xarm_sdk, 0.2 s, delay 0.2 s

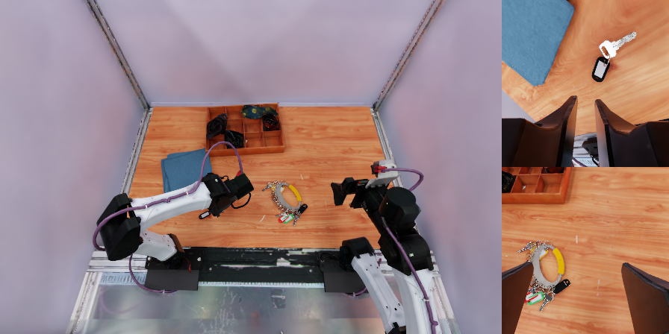R 179 -260 268, 94 21 -28, 19 -98 -12, 88. L 173 179 102, 41 19 -89, -65 -62 -43, 20. Camera -167 19 944, 51 2 -86, 1 -100 -1
right.set_servo_cartesian([178.6, -259.8, 267.8, -157.3, -72.2, -10.8])
right.set_gripper_position(850)
left.set_servo_cartesian([172.8, 178.5, 101.7, -154.0, -7.8, -50.0])
left.set_gripper_position(190)

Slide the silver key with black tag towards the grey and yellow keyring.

left.set_servo_cartesian([168.4, 154.9, 81.5, -155.9, 8.9, -61.9])
left.set_gripper_position(191)
